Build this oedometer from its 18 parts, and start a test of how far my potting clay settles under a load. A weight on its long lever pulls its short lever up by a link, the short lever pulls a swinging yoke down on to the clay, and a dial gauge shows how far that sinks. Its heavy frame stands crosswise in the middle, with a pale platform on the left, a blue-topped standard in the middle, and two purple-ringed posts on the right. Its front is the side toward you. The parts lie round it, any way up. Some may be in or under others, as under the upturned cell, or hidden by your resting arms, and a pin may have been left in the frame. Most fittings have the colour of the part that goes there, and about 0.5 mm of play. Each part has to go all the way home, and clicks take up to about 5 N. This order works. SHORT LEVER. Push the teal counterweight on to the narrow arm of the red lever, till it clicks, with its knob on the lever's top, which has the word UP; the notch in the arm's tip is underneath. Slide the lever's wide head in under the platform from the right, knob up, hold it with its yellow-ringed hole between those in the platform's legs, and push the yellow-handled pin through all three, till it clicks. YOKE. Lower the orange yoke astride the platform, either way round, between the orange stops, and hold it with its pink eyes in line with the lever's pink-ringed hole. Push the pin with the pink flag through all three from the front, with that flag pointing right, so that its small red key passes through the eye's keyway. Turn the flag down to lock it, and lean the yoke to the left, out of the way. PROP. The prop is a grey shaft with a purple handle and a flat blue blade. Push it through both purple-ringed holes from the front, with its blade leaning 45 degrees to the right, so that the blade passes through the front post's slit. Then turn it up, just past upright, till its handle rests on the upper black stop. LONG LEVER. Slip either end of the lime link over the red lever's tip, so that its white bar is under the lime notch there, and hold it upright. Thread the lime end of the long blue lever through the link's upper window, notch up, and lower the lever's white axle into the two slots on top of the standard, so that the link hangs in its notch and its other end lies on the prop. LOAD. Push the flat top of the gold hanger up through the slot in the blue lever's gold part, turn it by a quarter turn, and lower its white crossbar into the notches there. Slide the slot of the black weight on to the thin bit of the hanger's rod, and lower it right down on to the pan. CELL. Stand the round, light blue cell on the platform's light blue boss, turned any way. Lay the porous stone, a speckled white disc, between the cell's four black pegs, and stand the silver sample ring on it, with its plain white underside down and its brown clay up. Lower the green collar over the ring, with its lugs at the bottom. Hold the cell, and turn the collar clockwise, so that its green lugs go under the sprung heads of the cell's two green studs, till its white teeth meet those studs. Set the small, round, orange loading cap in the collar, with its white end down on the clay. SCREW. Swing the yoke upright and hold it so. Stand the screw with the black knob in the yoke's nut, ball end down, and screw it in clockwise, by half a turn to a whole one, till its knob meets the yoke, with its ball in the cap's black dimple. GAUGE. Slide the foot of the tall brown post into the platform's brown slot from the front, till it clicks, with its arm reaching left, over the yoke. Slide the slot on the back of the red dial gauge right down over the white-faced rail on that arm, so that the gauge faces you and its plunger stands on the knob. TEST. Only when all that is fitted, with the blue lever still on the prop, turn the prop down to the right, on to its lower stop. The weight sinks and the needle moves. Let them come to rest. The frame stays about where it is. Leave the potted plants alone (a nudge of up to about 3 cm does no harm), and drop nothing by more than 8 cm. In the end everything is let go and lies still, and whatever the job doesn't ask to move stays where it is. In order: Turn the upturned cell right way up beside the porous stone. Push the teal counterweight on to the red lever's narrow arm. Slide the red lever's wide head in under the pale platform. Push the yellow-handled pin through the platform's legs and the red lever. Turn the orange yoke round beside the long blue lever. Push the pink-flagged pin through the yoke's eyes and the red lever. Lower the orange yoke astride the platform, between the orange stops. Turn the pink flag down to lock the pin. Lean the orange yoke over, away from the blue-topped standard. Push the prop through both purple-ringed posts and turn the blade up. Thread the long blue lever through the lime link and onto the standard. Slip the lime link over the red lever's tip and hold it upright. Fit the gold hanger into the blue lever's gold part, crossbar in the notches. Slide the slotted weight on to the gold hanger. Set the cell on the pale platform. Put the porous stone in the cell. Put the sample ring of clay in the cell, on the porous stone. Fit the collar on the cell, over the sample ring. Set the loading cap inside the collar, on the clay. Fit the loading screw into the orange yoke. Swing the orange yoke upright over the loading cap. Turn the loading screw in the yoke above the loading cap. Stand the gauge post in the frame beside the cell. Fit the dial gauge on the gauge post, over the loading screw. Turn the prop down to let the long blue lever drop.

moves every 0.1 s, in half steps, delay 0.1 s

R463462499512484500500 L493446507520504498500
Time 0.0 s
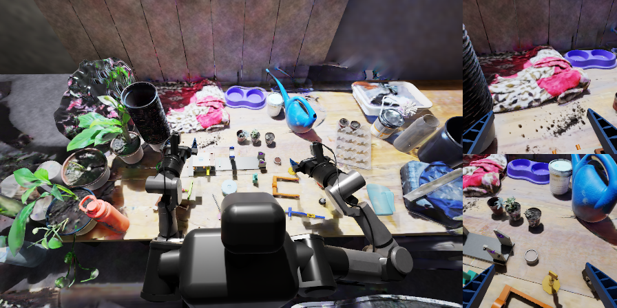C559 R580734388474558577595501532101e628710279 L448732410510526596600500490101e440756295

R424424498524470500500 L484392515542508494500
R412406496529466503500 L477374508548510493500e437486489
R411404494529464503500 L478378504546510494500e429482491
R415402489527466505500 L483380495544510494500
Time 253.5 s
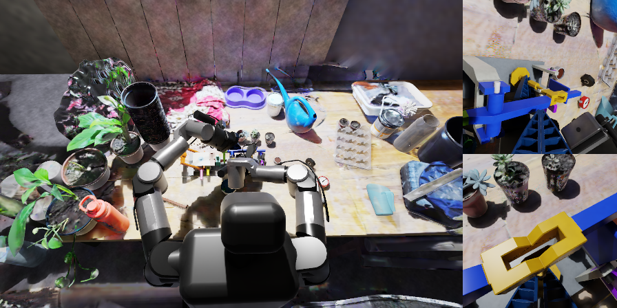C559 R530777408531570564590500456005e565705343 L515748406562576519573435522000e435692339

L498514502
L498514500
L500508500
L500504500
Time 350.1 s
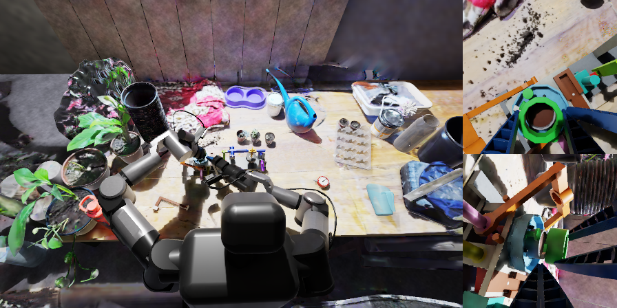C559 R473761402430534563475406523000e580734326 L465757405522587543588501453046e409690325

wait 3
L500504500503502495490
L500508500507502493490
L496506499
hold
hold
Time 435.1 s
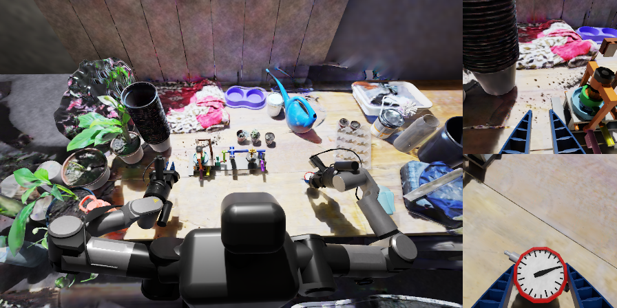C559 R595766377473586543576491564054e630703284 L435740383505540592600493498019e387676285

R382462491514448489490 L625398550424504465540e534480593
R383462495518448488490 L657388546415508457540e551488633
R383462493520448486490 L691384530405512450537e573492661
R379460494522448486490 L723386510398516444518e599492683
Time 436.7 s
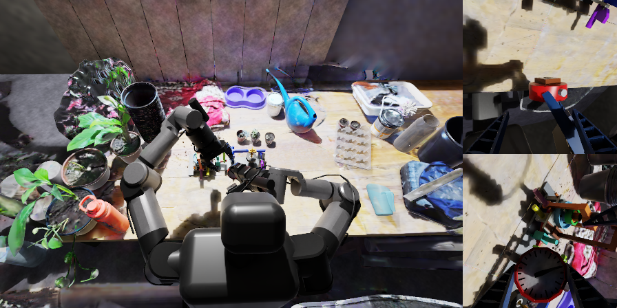C559 R503739369449571547448430549054e601710329 L497729371548584475584465540069e429684337

hold
hold
hold
hold
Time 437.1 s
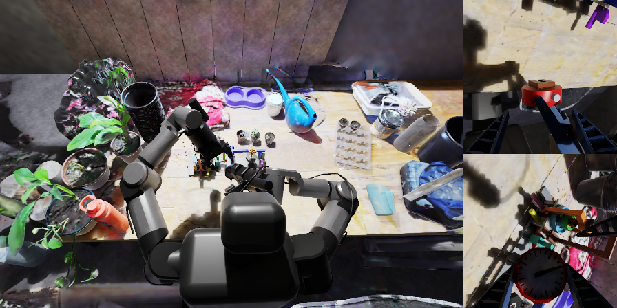C559 R502738369448571548447429547054e599710331 L497728371548584475584464541069e429684337

L512516498498502500500
L519532494
L513528495498502498500
L509524494
L513524495
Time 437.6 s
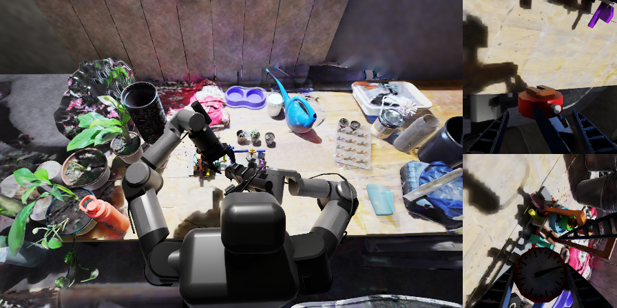C559 R502738369448571548447429547054e599710331 L500733370548583474584464540069e430686337

L515526491
L507516495
L505512495
L508514497
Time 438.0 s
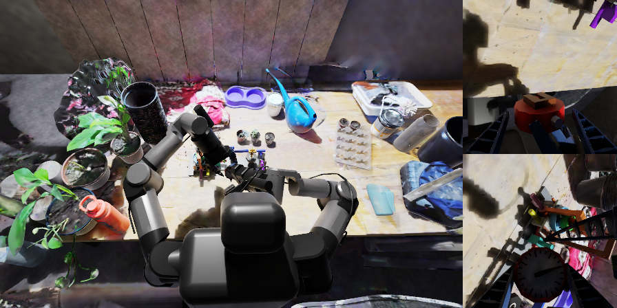C559 R502738369448571548447429547054e599710331 L502736369549583473584464540069e430688337

L507516495
L505514495e500494500
L505514495e500494500
L504512497
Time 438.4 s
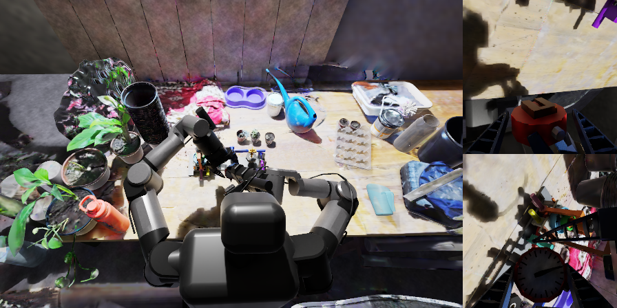C559 R502738369448571548447429547054e599710331 L504739368549583473584464540069e430688337

L504506497
L502504498498500500460
L500504498498500500460
L500502500500502500460
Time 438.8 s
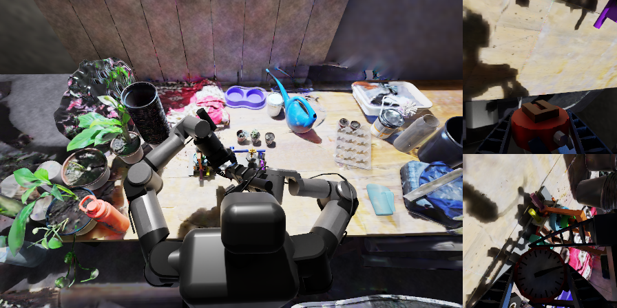C559 R502738369448571548447429547054e599710331 L504740368548583473584464540055e430688337

L502500500500502500460
L502500500500500500460
L500500500500500500460
hold
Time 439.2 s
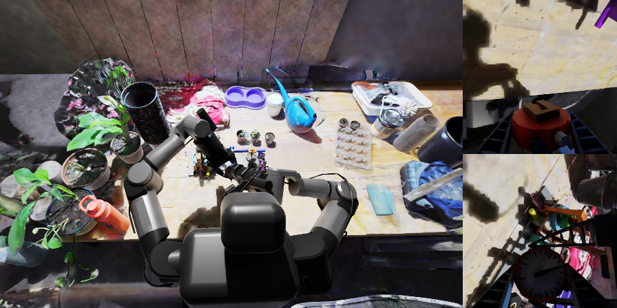C559 R502738369448571548447429547054e599710331 L504740368548583473584464540054e430689338

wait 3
R498498500500500500514
R498498500500500500513
R500498500500500500510
R504502501
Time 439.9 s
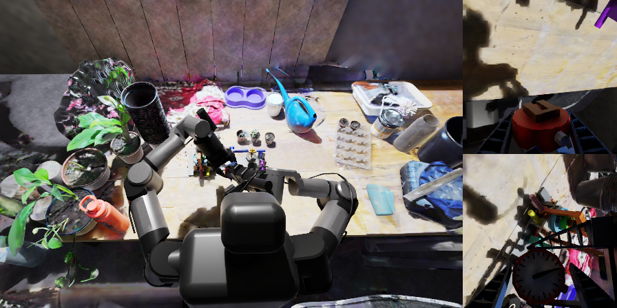C559 R501738369448571547447429547065e599710331 L504740368548583473584464540054e430689338

R503502504
R503502504
R509494496
R513486492
R523468482
R533454471
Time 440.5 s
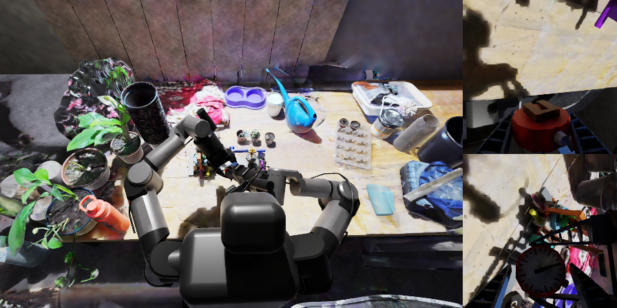C559 R503736367448571547447430548065e600708330 L504740368548583473584464540054e430689338

R521466484
R506488499
hold
hold
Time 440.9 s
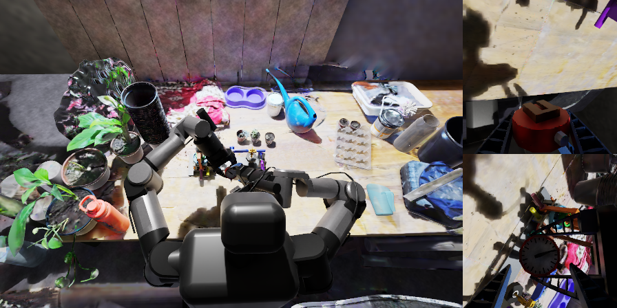C559 R507731364448571548447429547065e605705328 L504740368548583473584464540054e429688337

R536508510486514513500 L462490536520502498490
R573514519474530525500 L421478569538502499490
R593522528468538526500 L402470585545500500490
R590524526468538526500 L407472580545502500490
R591524528469540528500 L407472580544502498490
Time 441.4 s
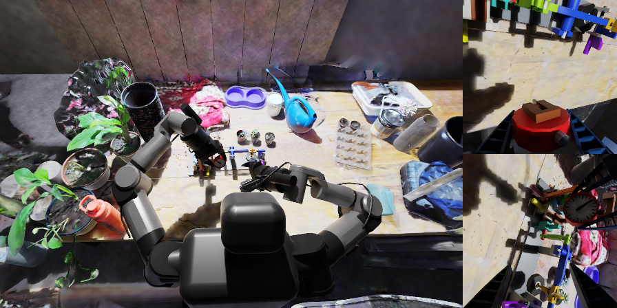C559 R519733367445570545470433568065e616705316 L489736382548587494585455526054e421685333

R592526526469540528500 L405472581542502498490
R592526524468540526500 L403472581543500500490e458510471
R590526524470540526500 L403470583545500500490e460516473
R590524524470540526500 L444484547524498498490
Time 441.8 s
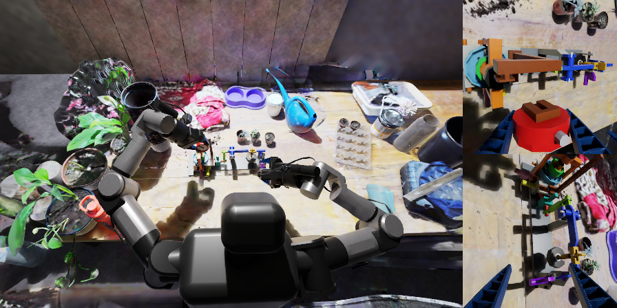C559 R537737373442568546505447585065e626703300 L470730399549585522586449507054e412684327

R590524522470542526500 L480496514504496497490
R590522524472542525500
R588524522473542527500
R588522522475544527500
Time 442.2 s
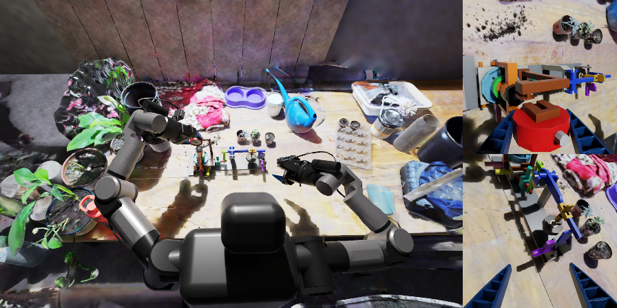C559 R554741377443566548539469587065e629703289 L465728403549583527585448505054e410685326

R586522523475542527500
R586522523476542527500
R588522524478546526500
R551514513486526515500
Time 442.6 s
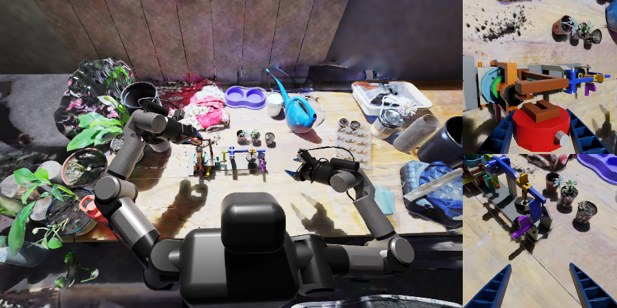C559 R572745382446565554568495573065e629706283 L465728403549583527585448505054e410685326

R515506503497506505500
hold
hold
hold
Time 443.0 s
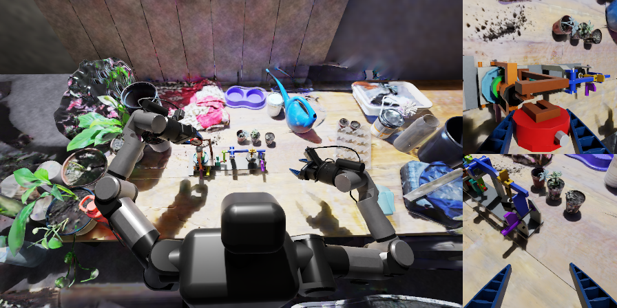C559 R576746383448564556573500569065e629708282 L465728403549583527585447505054e410685326

hold
L499504504
L498508509502500502490
L498512509
L499508506
L500504502
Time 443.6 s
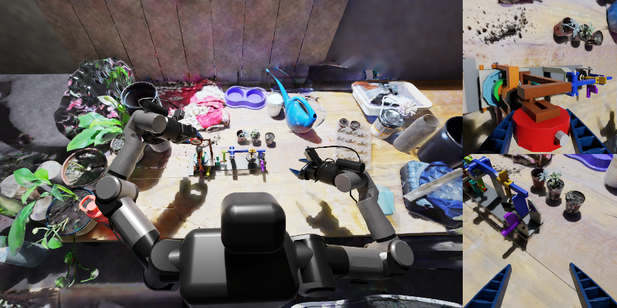C559 R576746383447564556573500568065e629708281 L465729404549582528585448505054e410686326

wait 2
L498502502
L498504502
L500506502
L500506500
L500506500
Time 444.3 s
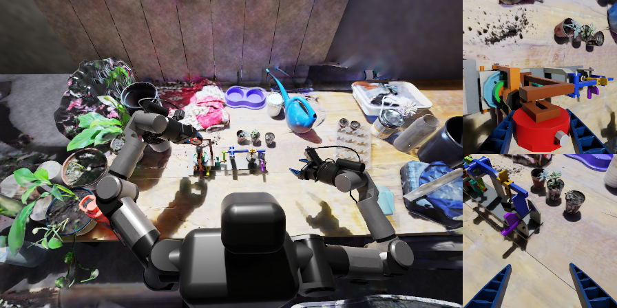C559 R576746383447564556573500568065e629708281 L465730404549582528585448505054e410686326

L500506500
L500510500
L500514500
L500516500
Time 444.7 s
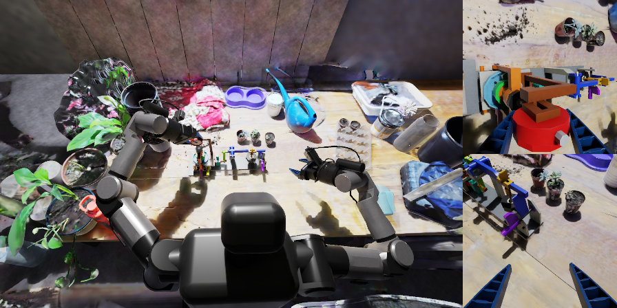C559 R576746383447564556573500568065e629708281 L465732404549582528585448505054e410687326

L500518502
L500512500
L498510500
L500510500
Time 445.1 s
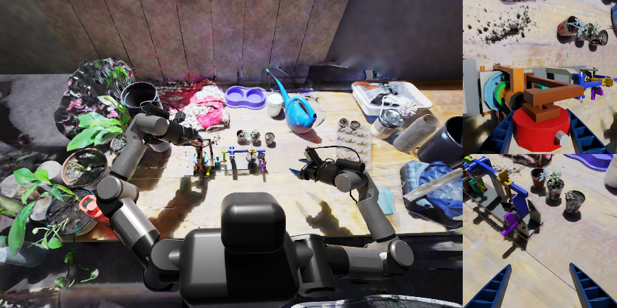C559 R576746383447564556573500568065e629708281 L465734404549582528585448505054e410688326

L500512500
L498510500
L498506500
L498504500
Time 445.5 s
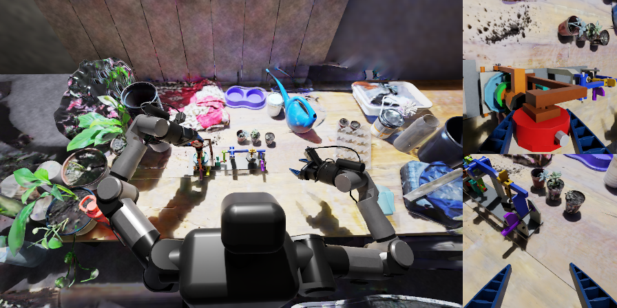C559 R576746383447564556573500568065e629708281 L465736405549582528585448504054e410689326

L498504500
L500504500
hold
hold
hold
L500500500
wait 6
L500502500
L502502500
L502504500
L502506500498502500490
L504506499
L504506497
L502506498
L502506498
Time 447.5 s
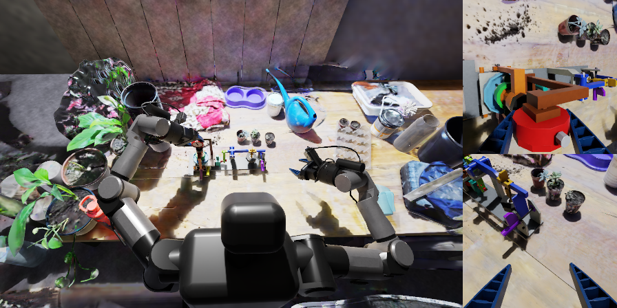C559 R576746383447564556573500568065e629708281 L465736405549583528585448504054e410689326

L502504498
L502504498
L502504498
L502504498
L502504498
L502504498
L502504498498502500514
L502504498498502500514
L502504498500500500511
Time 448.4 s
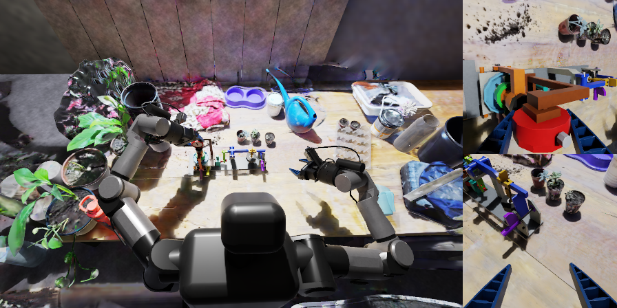C559 R576746383447564556573500568065e629708281 L465737405549583527586448504060e411689327

hold
hold
hold
hold
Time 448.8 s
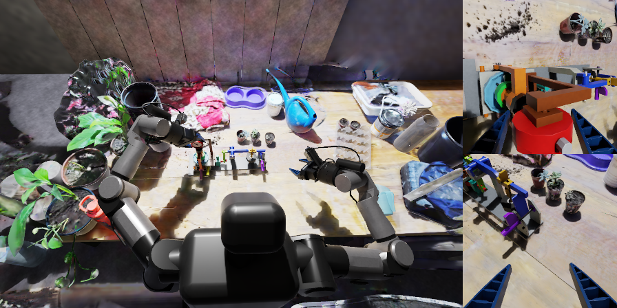C559 R576746383447564556573500568065e629708282 L465737404549583527586448504066e410689327

R449488497503490508500
R397478495507480515500
R388500512511482494500
R406530532515488469500
R438534548518500456500
